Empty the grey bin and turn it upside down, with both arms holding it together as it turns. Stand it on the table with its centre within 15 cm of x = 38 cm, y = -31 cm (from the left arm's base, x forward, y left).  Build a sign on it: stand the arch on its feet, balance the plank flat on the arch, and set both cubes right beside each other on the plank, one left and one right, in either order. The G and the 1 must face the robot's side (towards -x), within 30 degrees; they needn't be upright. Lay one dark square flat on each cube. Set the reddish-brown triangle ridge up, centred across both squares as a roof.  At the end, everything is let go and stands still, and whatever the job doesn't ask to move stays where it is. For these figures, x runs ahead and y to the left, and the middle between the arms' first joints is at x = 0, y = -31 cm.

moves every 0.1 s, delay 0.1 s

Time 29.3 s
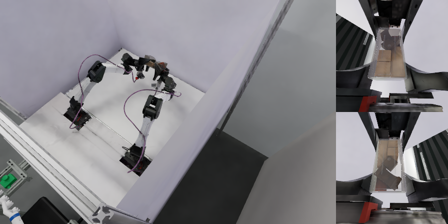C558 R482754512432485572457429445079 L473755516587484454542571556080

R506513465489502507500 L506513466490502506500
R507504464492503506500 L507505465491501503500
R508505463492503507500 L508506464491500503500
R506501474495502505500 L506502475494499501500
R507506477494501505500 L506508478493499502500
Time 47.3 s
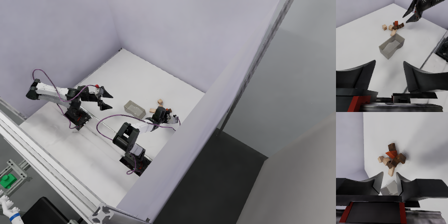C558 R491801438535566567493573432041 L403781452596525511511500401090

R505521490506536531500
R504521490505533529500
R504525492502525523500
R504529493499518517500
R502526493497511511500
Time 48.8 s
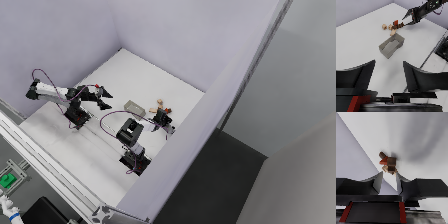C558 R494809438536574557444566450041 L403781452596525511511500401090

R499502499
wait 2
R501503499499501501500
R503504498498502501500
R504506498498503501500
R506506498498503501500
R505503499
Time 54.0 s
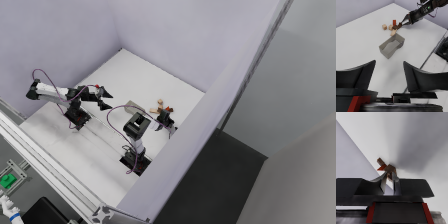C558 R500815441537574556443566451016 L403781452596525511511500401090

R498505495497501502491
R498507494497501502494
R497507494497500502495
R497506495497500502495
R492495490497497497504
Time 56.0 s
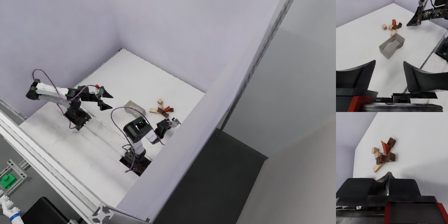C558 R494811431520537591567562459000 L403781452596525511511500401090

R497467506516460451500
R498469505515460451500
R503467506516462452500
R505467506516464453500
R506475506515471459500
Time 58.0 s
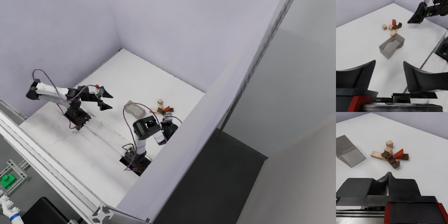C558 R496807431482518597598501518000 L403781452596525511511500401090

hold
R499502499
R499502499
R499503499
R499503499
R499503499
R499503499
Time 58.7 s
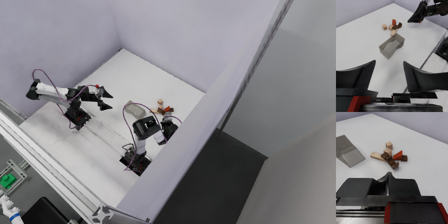C558 R496806431482518597598501518000 L403781452596525511511500401090

R499502499
hold
hold
hold
hold
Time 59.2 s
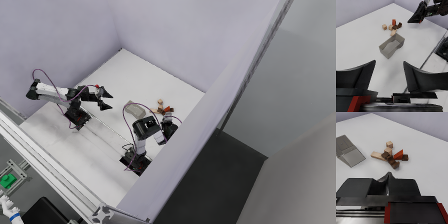C558 R496807431482518597598502518000 L403781452596525511511500401090

R504504501494511511540
R507508502488521523540
R506509502483528532540
R501511503480531537517
R499511502479533539512
R499512501478534540500
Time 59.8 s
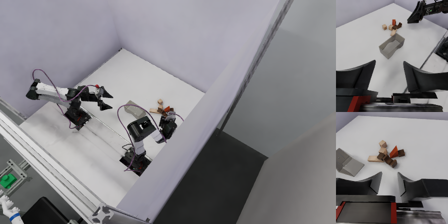C558 R497807432500532595595528490053 L403781452596525511511500401090

R503510502479535539500
R505506503479535538500
R504504504480535537500
R502503503480535536500
R501502503480535536500
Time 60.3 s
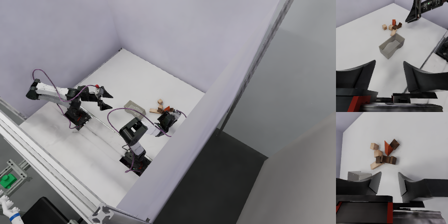C558 R497807434515556581567555450053 L403781452596525511511500401090

R500501502480535535500
R499500503480535535500
R497502503479535535500
R496506502478534537500
R495507501478534537500
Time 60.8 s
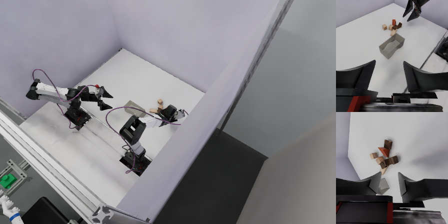C558 R497803438515577562520559422053 L403781452596525511511500401090

R494506501478534537500
R493504501478534536500
R492504503478533536500
R491503503478533536500
R492505504478532535500
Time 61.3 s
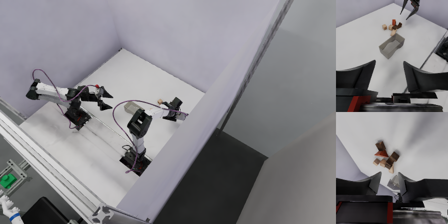C558 R499800442500591540469539413053 L403781452596525511511500401090

R491506504478532535500
R494508505481529532500
R496510505484526529500
R496520502488519521500
R497529499491513515500
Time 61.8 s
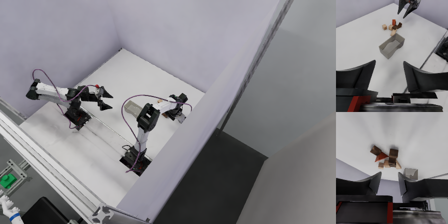C558 R500802446481594526437509423053 L403781452596525511511500401090

R497525497493508510500
R497519498495505507500
R496513497496504505500
R496510498497503504500
R496510498497503504500
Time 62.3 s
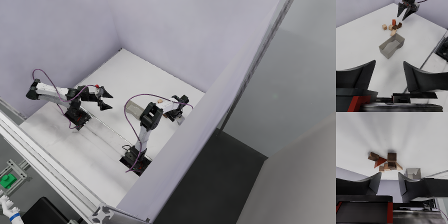C558 R500806446477594524433503426053 L403781452596525511511500401090

R496510498497503504500
R497510498497502504500
R497509497498501503500
R498505498
R499501499
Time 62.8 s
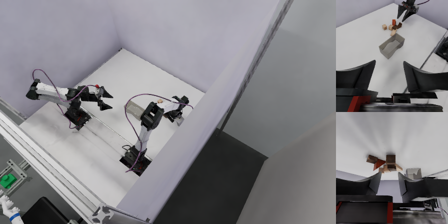C558 R499808445474594522432499427053 L403781452596525511511500401090

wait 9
R501508500
R501516500
R501521500
R500521498
R500520499
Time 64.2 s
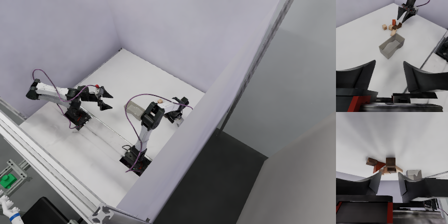C558 R499812446475594523431499427054 L403781452596525511511500401090

R500517499
R499516499
R498516498
R498513498
R498513498
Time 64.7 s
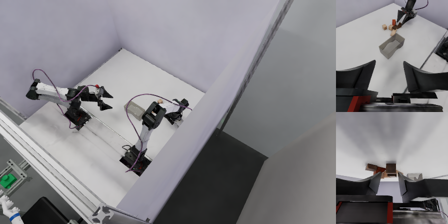C558 R499816446475594523431500427054 L403781452596525511511500401090

R498513498
R497513498
R497512497
R497509497
R497507497
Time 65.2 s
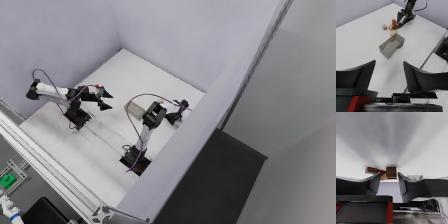C558 R500818446475594524431500427054 L403781452596525511511500401090

R497506497
R497506497
R497506497
R497505497
R498504498
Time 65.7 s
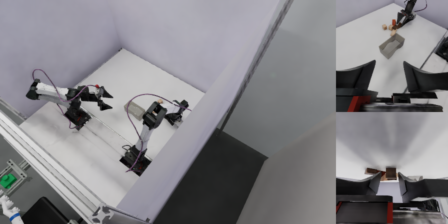C558 R499819446475594523431499427054 L403781452596525511511500401090

R499501499
hold
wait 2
R500500500500500500494
R500500500500500500494
R500500500500500500488
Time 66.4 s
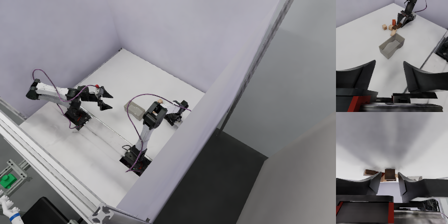C558 R499820445474594523431499427049 L403781452596525511511500401090

R500500500500500500488
R500500500500500500488
R500500500500500500488
R500500500500500500488
R500500500500500500488
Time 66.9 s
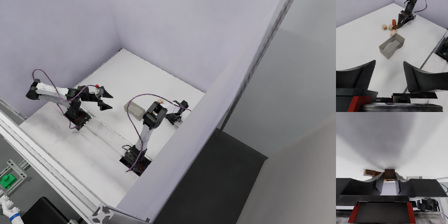C558 R499820445474594523431499427030 L403781452596525511511500401090

R500500500500500500488
R500500500500500500494
R500500500500500500494
R498479496498499500494
R497459493496499501504
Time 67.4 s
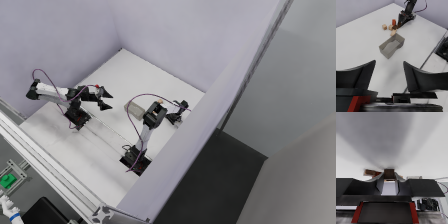C558 R499820445474594523431499427030 L403781452596525511511500401090

R503452496497494492500
R511448500500490481500
R513455500502484470500
R511463500501479463500
R507471498500475458500
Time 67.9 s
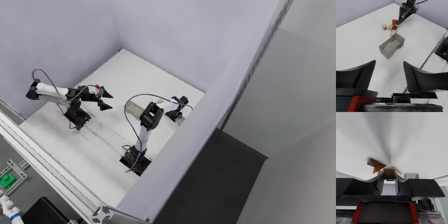C558 R500808444488597519441509420030 L403781452596525511511500401090

R506478495499474456500
R508480495499474454500
R513477498501475453500
R514475501503475452500
R515473502504475451500
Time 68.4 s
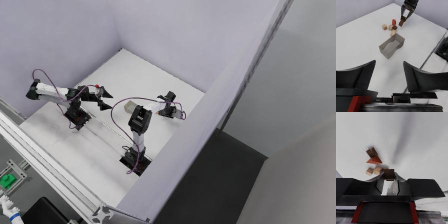C558 R496805440525595519481525405030 L403781452596525511511500401090

R514471503504476451500
R514468506505476450500
R514466508506476450500
R513465508507477450500
R511463509509478450500
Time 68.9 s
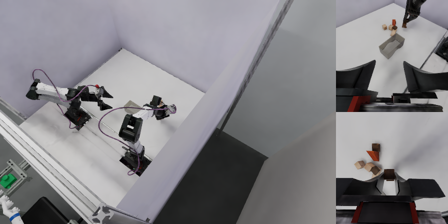C558 R493805435556575535529521407030 L403781452596525511511500401090

R509461510510478451500
R508463510512480454500
R507464511513482458500
R507476512514488468500
R507486513513493477500
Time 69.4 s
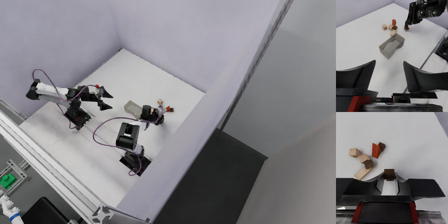C558 R492807432568547556563501422030 L403781452596525511511500401090

R507496511510498486500
R506504506506501492500
R503500504505501496500
R501500501503501498500
hold
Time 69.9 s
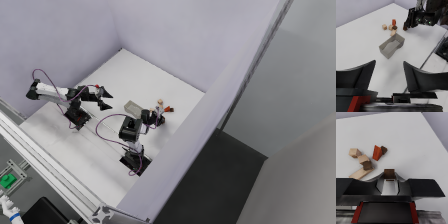C558 R494809434571537560565499424030 L403781452596525511511500401090

hold
hold
hold
R500500499500501499530
R500500499500501499530
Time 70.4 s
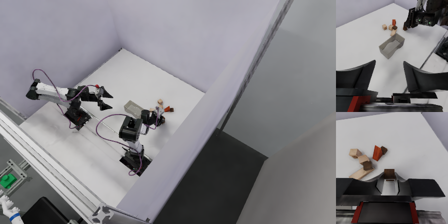C558 R493809434571537560565499424036 L403781452596525511511500401090

R500499499500501499524
R502494501
R502494502
R502494502
R502494502
